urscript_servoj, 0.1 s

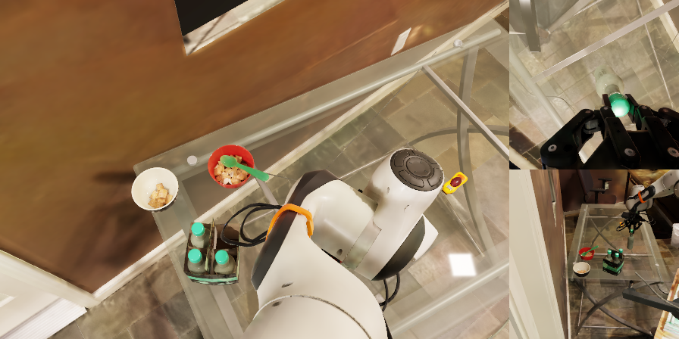R joints -17 16 -15 -117 5 133 55, 507 -306 155, 0 1 -100, 100 2 0, 26. Camera 266 -104 958, 45 1 -89, 2 -100 -1
servoj([-0.2958, 0.2753, -0.2596, -2.0435, 0.0908, 2.3206, 0.9570])
rq_move(178)

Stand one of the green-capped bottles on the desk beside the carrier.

servoj([-0.2940, 0.2903, -0.2609, -2.0315, 0.0857, 2.3258, 0.9631])
rq_move(254)
